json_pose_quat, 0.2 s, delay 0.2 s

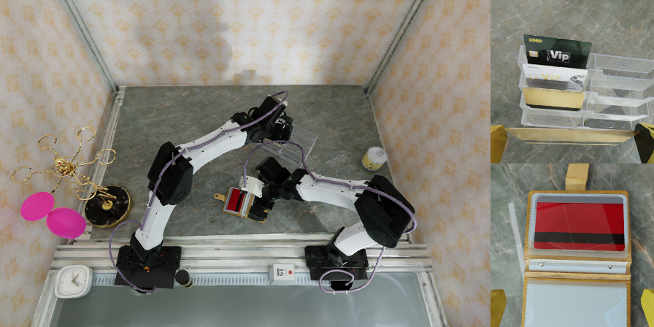R 181 -34 47, 9 50 -86, 97 -23 -3, 92. L 409 -113 165, 57 -41 -71, -49 -87 10, 84. Camera -189 15 960, 49 -2 -87, -1 -100 2
{"right": {"position": [0.181, -0.034, 0.047], "rotation": [0.174, -0.760, -0.596, -0.195], "gripper": 0.092}, "left": {"position": [0.409, -0.113, 0.165], "rotation": [0.142, 0.900, -0.215, 0.351], "gripper": 0.084}}

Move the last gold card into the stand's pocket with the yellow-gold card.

{"right": {"position": [0.191, -0.020, 0.048], "rotation": [0.167, -0.764, -0.587, -0.209], "gripper": 0.093}, "left": {"position": [0.442, -0.121, 0.143], "rotation": [0.117, 0.881, -0.241, 0.390], "gripper": 0.074}}
